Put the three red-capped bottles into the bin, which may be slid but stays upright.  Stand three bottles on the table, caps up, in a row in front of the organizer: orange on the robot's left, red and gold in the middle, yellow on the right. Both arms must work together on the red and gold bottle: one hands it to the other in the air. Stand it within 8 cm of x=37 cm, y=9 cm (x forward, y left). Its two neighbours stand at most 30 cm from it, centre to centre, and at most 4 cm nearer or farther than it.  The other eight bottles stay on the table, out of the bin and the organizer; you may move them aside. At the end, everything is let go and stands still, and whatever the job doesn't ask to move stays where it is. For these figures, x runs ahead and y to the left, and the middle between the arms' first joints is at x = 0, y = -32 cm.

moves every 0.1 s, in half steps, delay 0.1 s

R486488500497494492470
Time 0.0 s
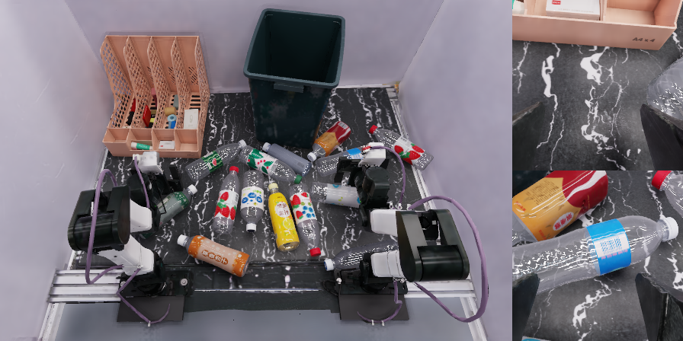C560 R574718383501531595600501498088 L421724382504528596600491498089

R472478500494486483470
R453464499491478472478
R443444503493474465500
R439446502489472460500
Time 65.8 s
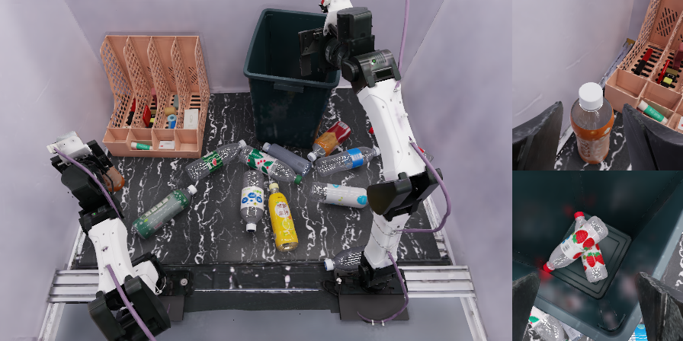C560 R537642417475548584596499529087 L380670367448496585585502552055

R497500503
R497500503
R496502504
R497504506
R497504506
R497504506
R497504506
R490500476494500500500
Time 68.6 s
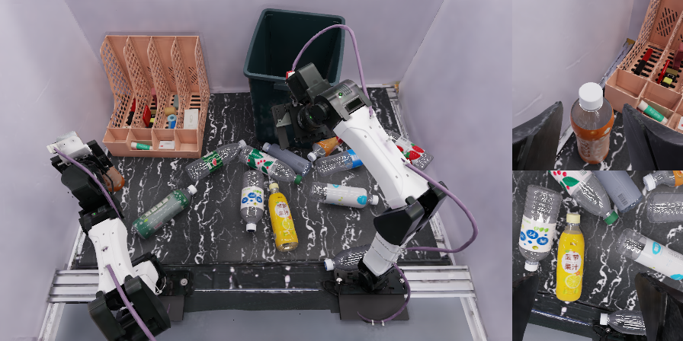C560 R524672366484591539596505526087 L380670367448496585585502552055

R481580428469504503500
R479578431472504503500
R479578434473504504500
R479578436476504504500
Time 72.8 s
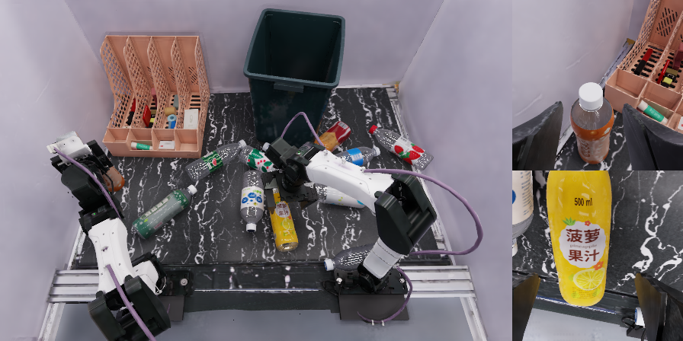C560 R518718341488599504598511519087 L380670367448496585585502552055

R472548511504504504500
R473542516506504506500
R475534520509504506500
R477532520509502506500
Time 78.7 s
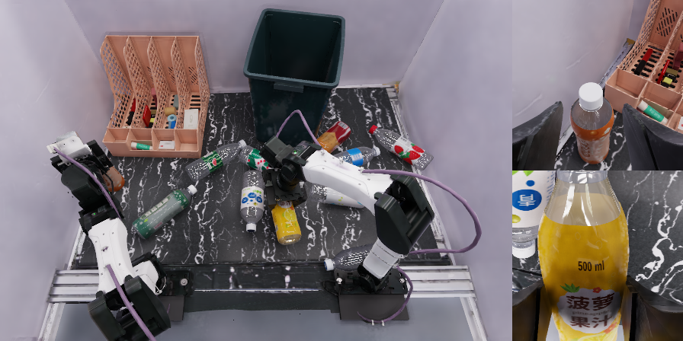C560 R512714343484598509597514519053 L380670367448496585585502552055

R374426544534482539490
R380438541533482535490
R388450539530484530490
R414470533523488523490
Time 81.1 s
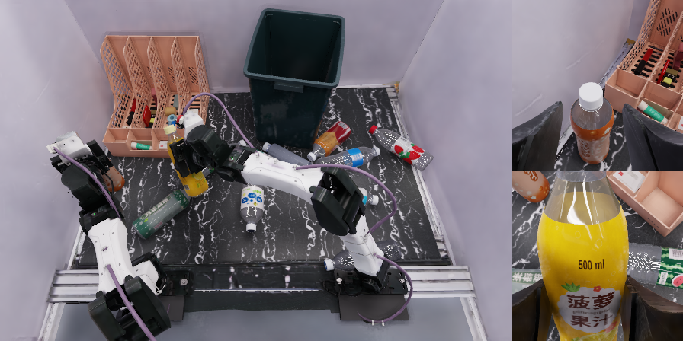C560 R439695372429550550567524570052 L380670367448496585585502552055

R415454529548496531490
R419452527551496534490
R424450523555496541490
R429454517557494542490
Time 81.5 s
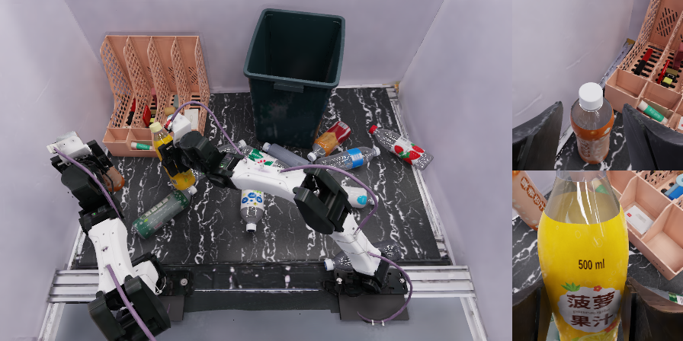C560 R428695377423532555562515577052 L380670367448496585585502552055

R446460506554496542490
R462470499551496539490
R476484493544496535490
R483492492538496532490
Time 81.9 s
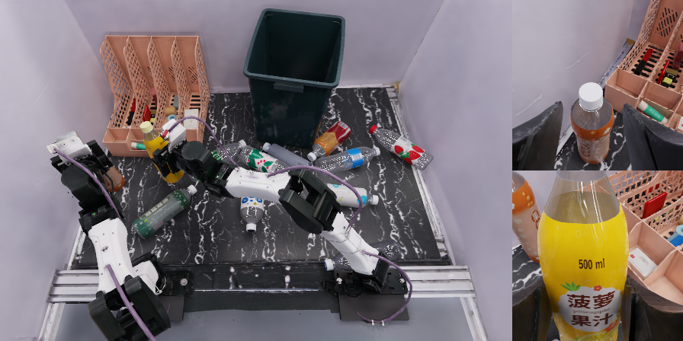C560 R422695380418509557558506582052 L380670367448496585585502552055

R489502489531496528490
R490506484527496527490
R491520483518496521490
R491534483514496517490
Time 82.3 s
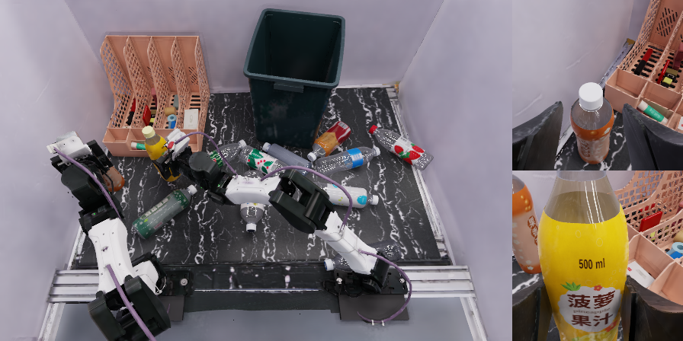C560 R421698381418498557557502582052 L380670367448496585585502552055

R493526482510496513490
R493528482509496511490
R493524482506496511490
R493518482506496511490
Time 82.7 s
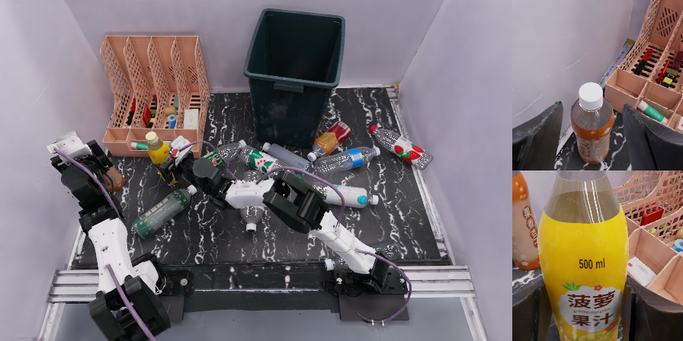C560 R421703381418494557557501582052 L380670367448496585585502552055

R493522482506496508490
R494524480504496507490
R494520480504496507490
R494522480504496507490
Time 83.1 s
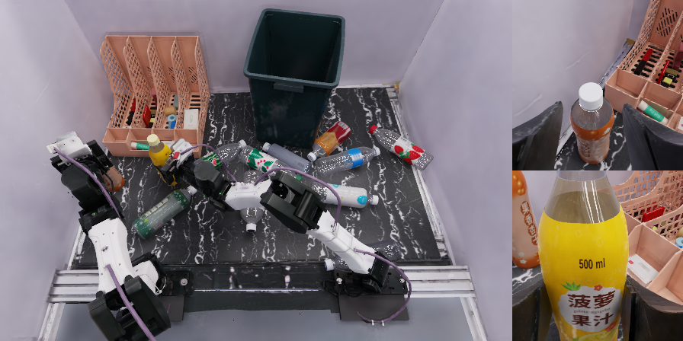C560 R421706381418493557557501582052 L380670367448496585585502552055

R494522480504496507490
R494520480504496507490
R493520479504496507490
R493520479504496507490
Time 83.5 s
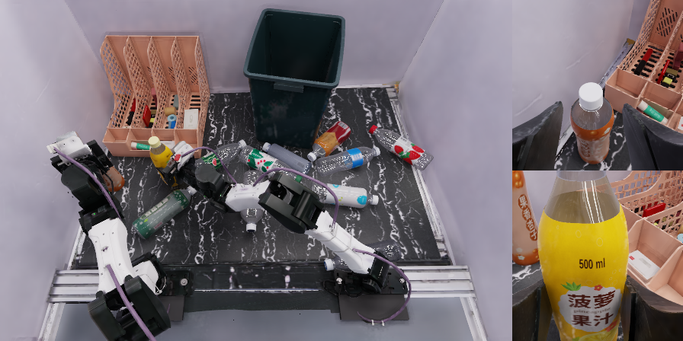C560 R421709381418493557557501582052 L380670367448496585585502552055

R493516479504496507490
R493510479504496507490
R494506480504496507490
R494502480504496507490
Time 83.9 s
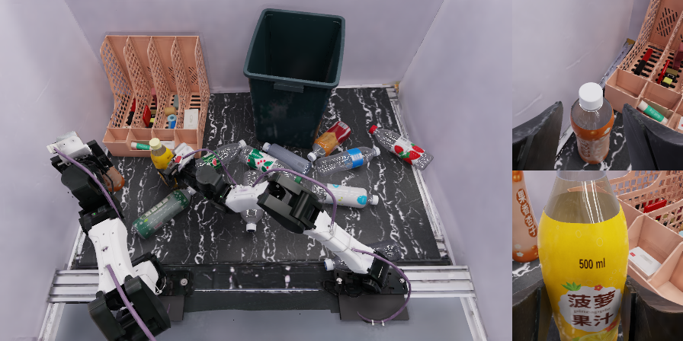C560 R421710381418493557557501582052 L380670367448496585585502552055

R493504482503496506490
R496502487
R500502494
hold
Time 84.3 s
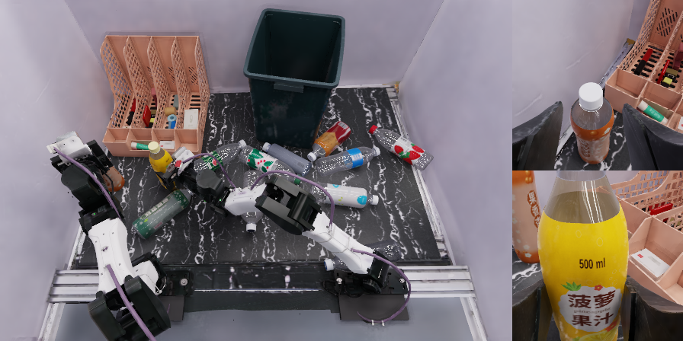C560 R420711379417490555556501583052 L380670367448496585585502552055

hold
R501500504
hold
hold
R500500503499502499538
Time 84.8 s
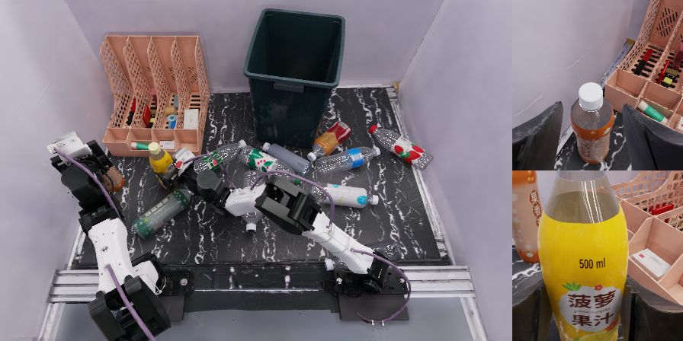C560 R420711378417489555555501583052 L380670367448496585585502552055

R499500501499500499538
R499500501499500499535
hold
hold
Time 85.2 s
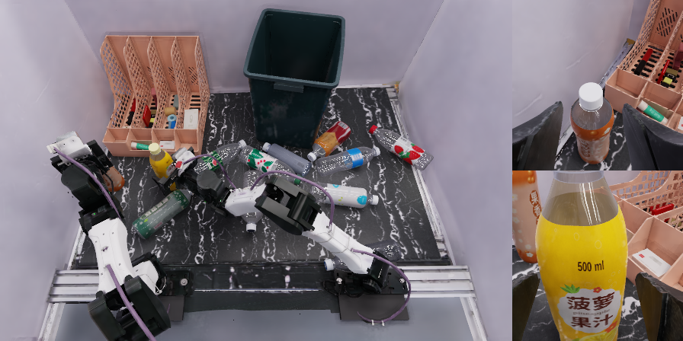C560 R420711378417489555555501583088 L380670367448496585585502552055

hold
hold
R517484489
R537466474
R564440459
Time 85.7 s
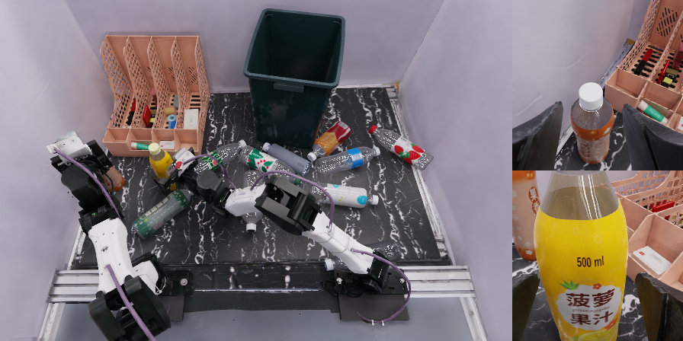C560 R422716377417495555555501583088 L380670367448496585585502552055

R579382449504502510500
R554352463510502518500
R525356477513500524500
R537364494509506523500
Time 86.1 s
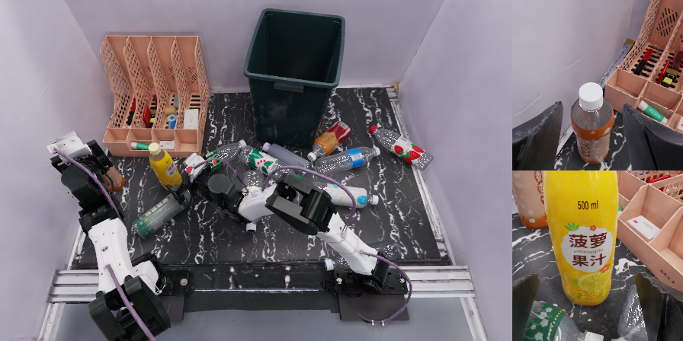C560 R431710371417499555555500583088 L380670367448496585585502552055

R568384500501512513500
R593368517494518509500
R571366520497518511500
R577356542494522514500
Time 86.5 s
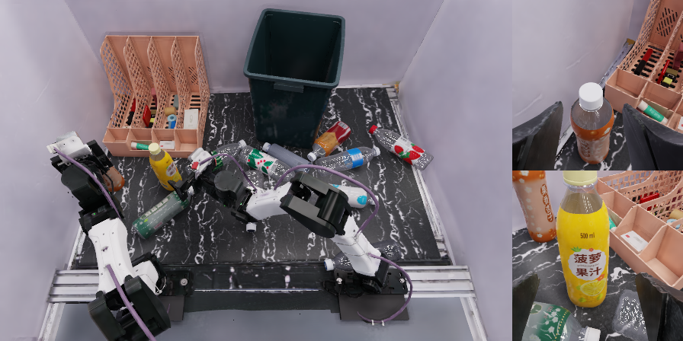C560 R439694370418495557557501582088 L380670367448496585585502552055

R586382555489528509500
R599402565482530499500
R612396569480534500500
R616386568480536500500
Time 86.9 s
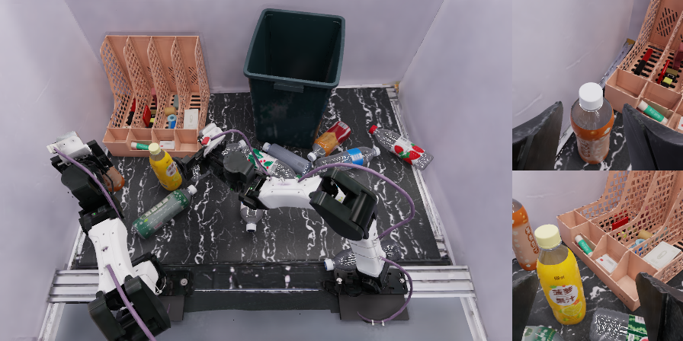C560 R450678378426496567566506574088 L380670367448496585585502552055

R616384562482536501492
R615382558483536500492
R622384551483536500494
R629386546483536500500
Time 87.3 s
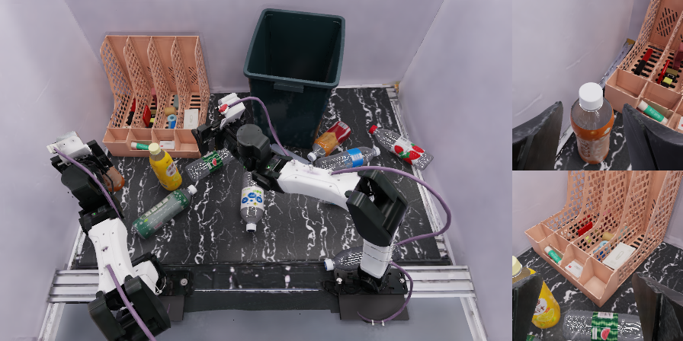C560 R463664386436501576576510564081 L380670367448496585585502552055

R637394541483536500500
R643400535484536501500
R633418525486532503500
R622434517489528503500
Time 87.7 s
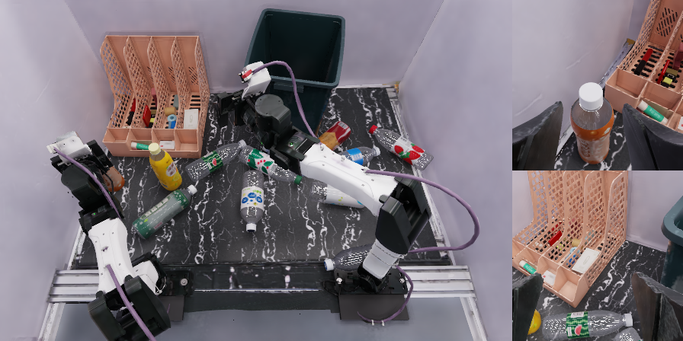C560 R481649394449507585585513550081 L380670367448496585585502552055

R612444512489526503500
R582458505493520504500
R583456510494520506500
R591454514494522509500
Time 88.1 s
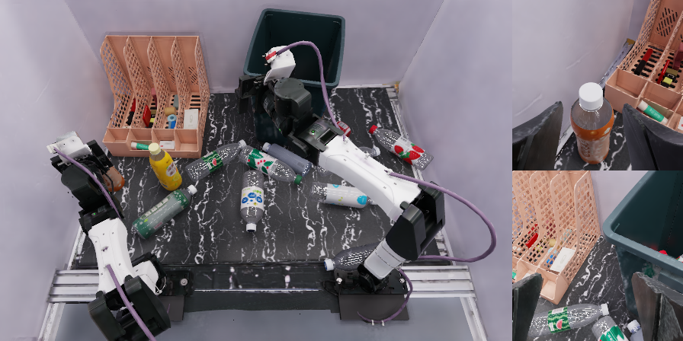C560 R494644397458512590590514540081 L380670367448496585585502552055

R605448519494524509500
R588444514499520510500
R586448512499520513500
R585454514497520511500
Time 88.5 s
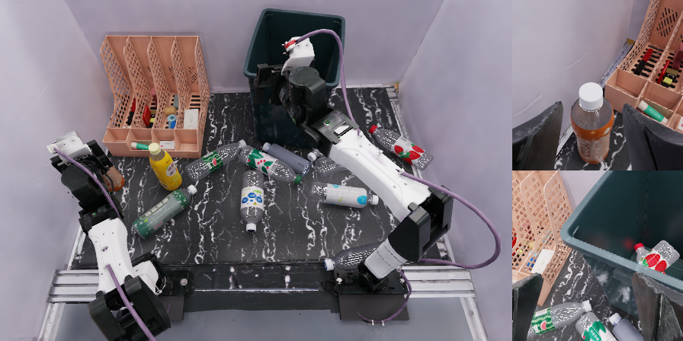C560 R506643401467516593594516531081 L380670367448496585585502552055

R598458521494524511500
R581458515497520511500
R578462515496520513500
R575470518493520513500
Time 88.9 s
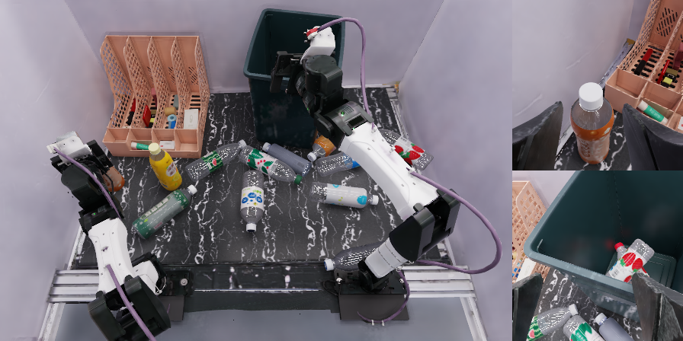C560 R519640406477520595596520519081 L380670367448496585585502552055

R591470528490524513500
R575474524494520511500
R571490528489520511500
R568508531484520510500
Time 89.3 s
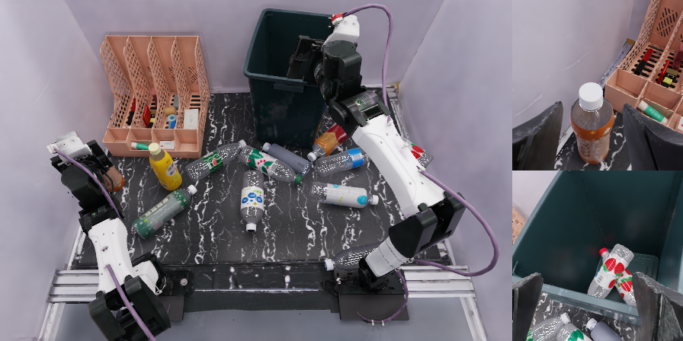C560 R530635410486521597597524509081 L380670367448496585585502552055

R582506539480526511500
R569502529484522510500
R569504524483522511500
R572510518480522511500
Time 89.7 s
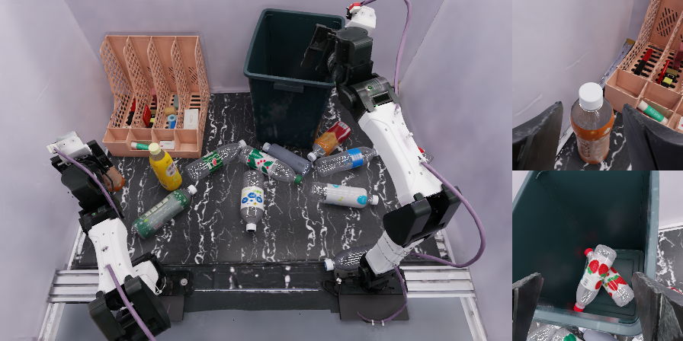C560 R540636415495528596596528497081 L380670367448496585585502552055

R586508524479526513500
R596518522476528513500
R598528515473526516500
R591534508470524516500
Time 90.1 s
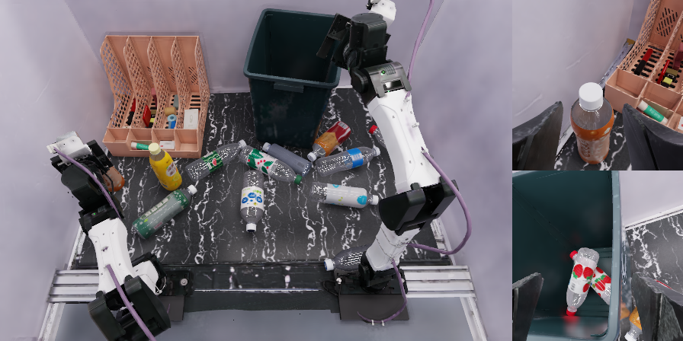C560 R553636420505536593593532482081 L380670367448496585585502552055

R589540501469522517500
R585546497469522517500
R581554490469520517500
R572566490466518517500
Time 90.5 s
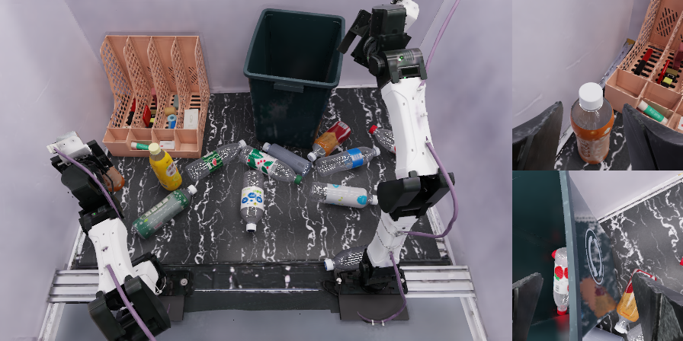C560 R568642422514550585587535465081 L380670367448496585585502552055

R566574490465516518500
R555572490466514517500
R545582489466512517500
R540586486465512516500
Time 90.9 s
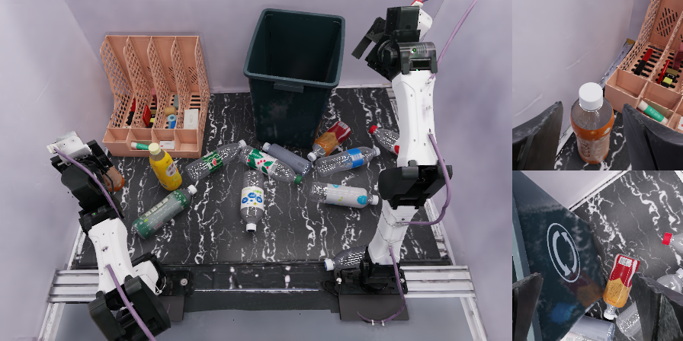C560 R577651422516563576582534455081 L380670367448496585585502552055

R534582486468512516500
R527586487465512516500
R521590490465512516500
R516588487466512514500
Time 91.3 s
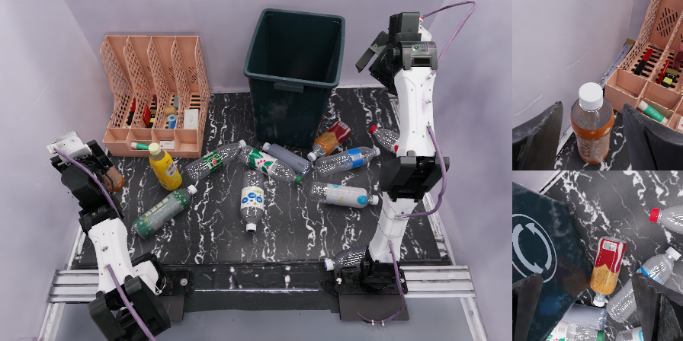C560 R581664421514576564578531446081 L380670367448496585585502552055

R506592486466510514500
R499592484468510513500
R491594486468510513500
R494576489475510509500
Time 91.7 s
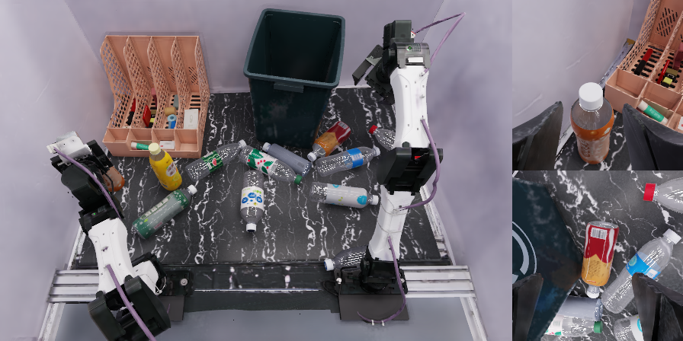C560 R580678420511586550574526438081 L380670367448496585585502552055

R484582490473510507500
R473584490473508507500
R466594489472508506500
R469578489476506504500
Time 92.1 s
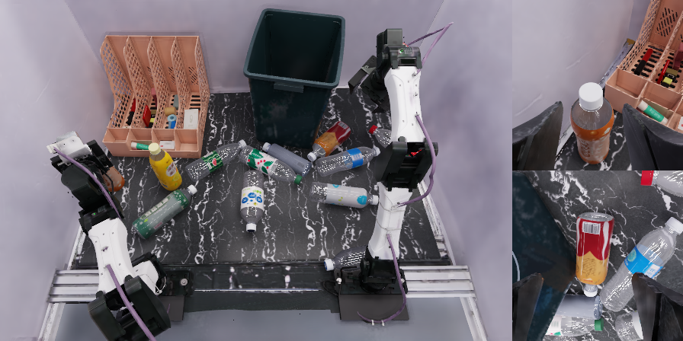C560 R579687420510591541572523434081 L380670367448496585585502552055

R467580490476506504500
R469576494480508503500
R475568492482508501500
R475572494482506501500
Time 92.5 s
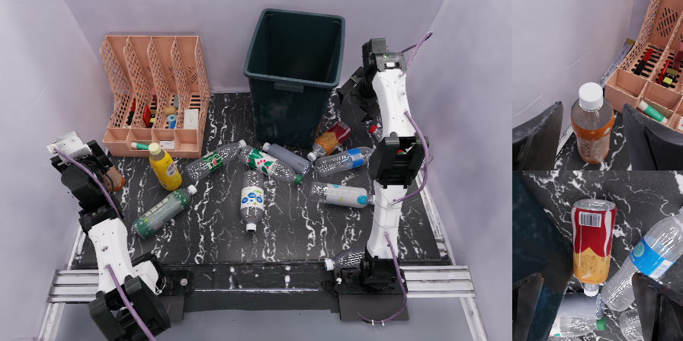C560 R573697419507594532571518431081 L380670367448496585585502552055

R477564500486506500500
R483556503490506499500
R490552501493506499500
R496544504496506499500
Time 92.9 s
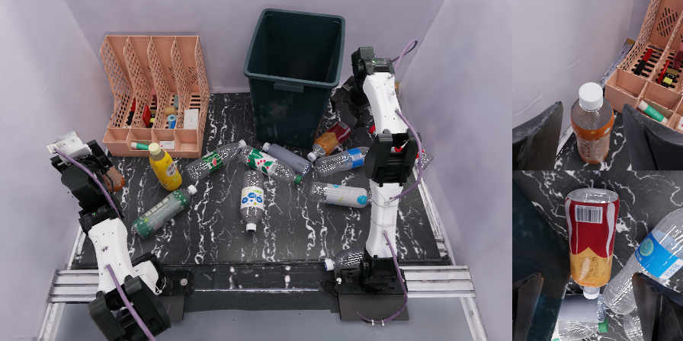C560 R569706419506597525570514430081 L380670367448496585585502552055

R501538507
R503530508
R503530508
R504532504
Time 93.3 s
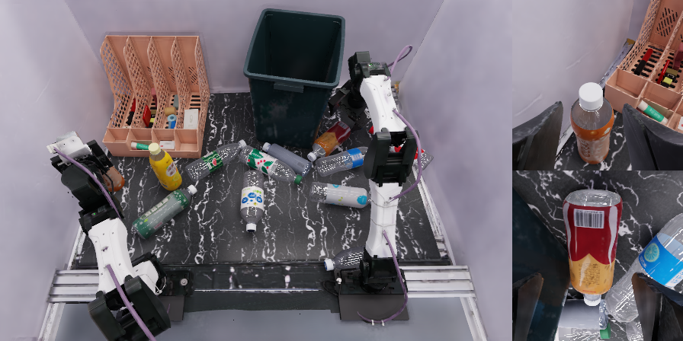C560 R569710419506597524569513429081 L380670367448496585585502552055

R504530504
R504532504
R504524504
R503518503
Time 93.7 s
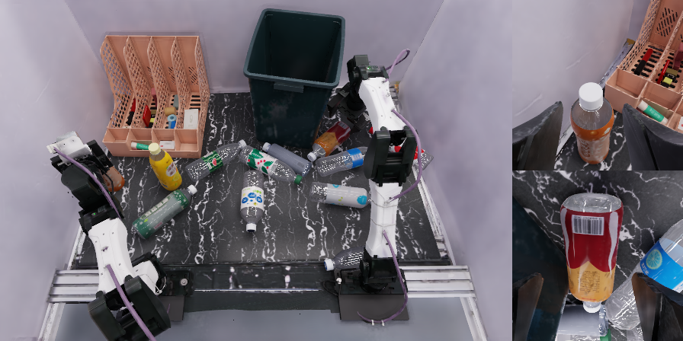C560 R569713420506597525569514429081 L380670367448496585585502552055

R504516501
R504516499
R504516496
R504516496
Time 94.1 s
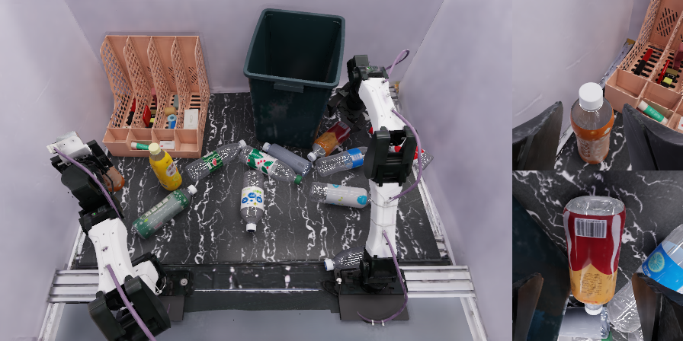C560 R568713420506597525569514429081 L380670367448496585585502552055

R504516496
R504508499
R504504501
hold
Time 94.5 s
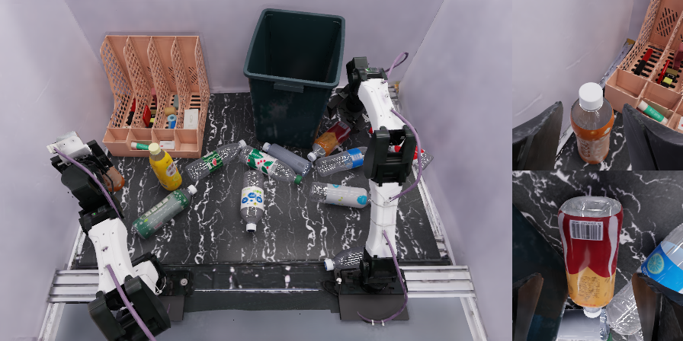C560 R569715420507597524568513428081 L380670367448496585585502552055

hold
hold
hold
hold
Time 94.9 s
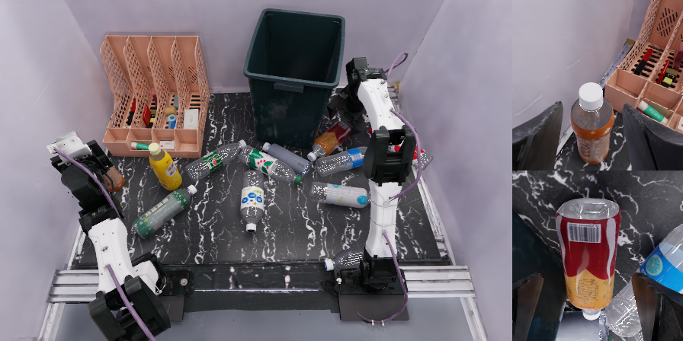C560 R569715420508597523568512428081 L380670367448496585585502552055

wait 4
R500516503
R501536507
R501556510
R501566510
R503558511501502499500
R503550511
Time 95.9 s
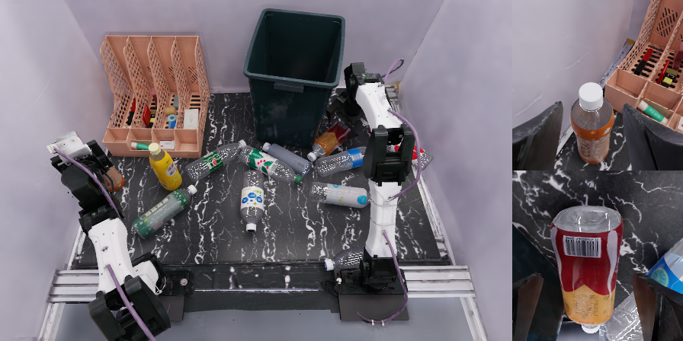C560 R569723421508597523568512428081 L380670367448496585585502552055

R503540511
R501532510
R501530507
R501528501
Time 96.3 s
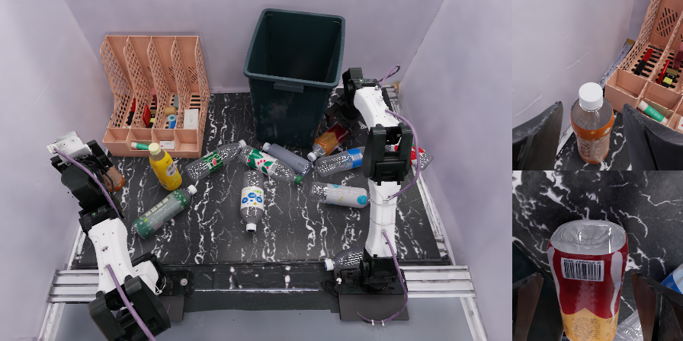C560 R569727423508597525568513428081 L380670367448496585585502552055

R501528501
R500528500
R501530499
R501528496
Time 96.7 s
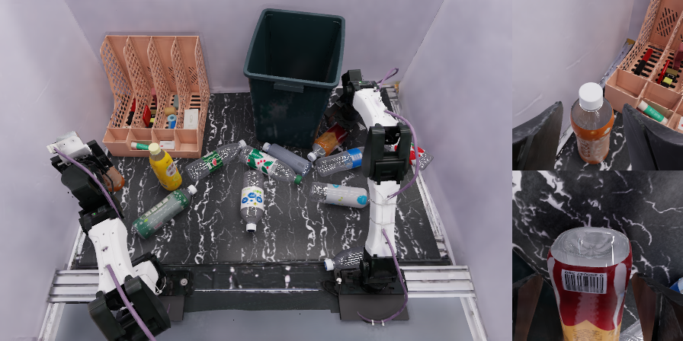C560 R569729424508596525568513428081 L380670367448496585585502552055

R501522496
R501516496
R501514496
R501512496
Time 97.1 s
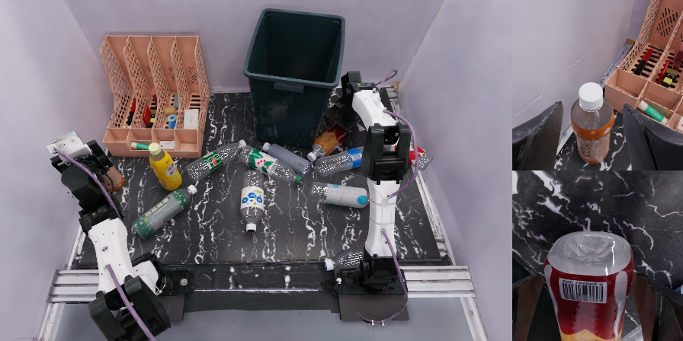C560 R569731424508596525568513428081 L380670367448496585585502552055

R501512493
R501512493
R501508496
hold
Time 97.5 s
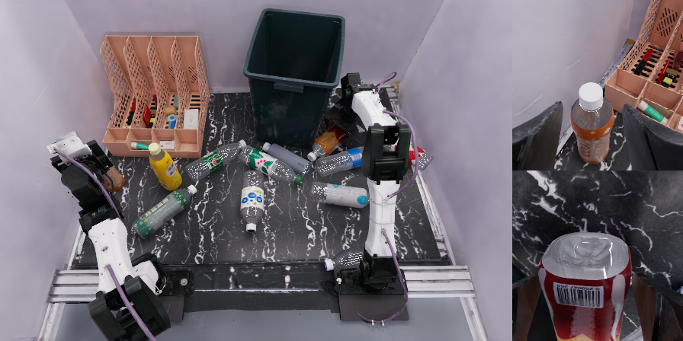C560 R570732423509597524568512427081 L380670367448496585585502552055

hold
hold
R501498501500500500460
R500496503500500500460
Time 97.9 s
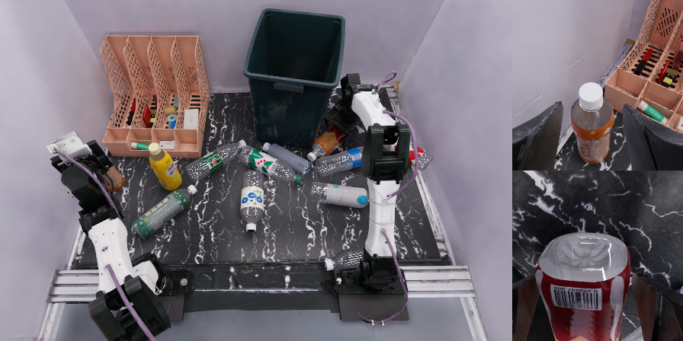C560 R570733423509597524568512427075 L380670367448496585585502552055

R501498501500500500460
R501496501500500500460
R499496501500500500460
R499496501500500500460
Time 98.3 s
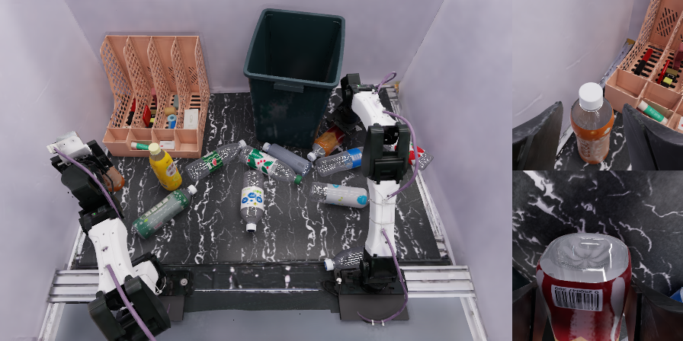C560 R570733423509597524568512427059 L380670367448496585585502552055

R500482500
R499468496
R499440490
R499416484
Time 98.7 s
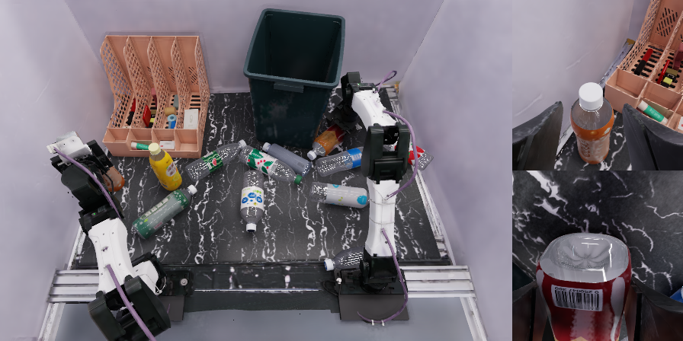C560 R570731424509597524568512427058 L380670367448496585585502552055

R499402482
R497396480
R496424479
R496450479
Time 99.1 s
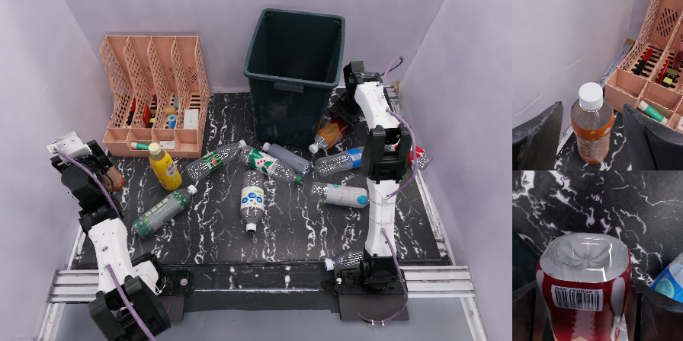C560 R570720424510596525568512427058 L380670367448496585585502552055

R494476480
R494480483
R493480487
R493478490
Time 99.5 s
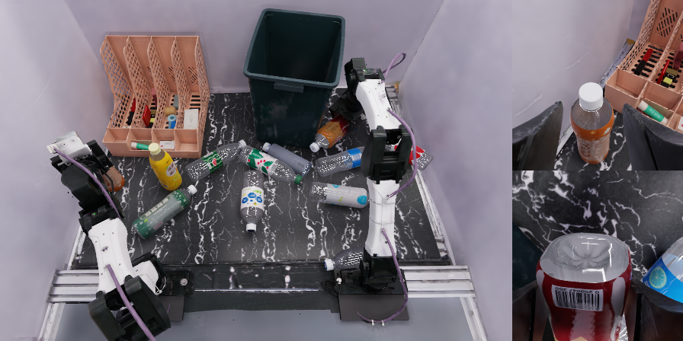C560 R570718422510597523567510427058 L380670367448496585585502552055

R493478493
R494478494
R494478497
R496478499
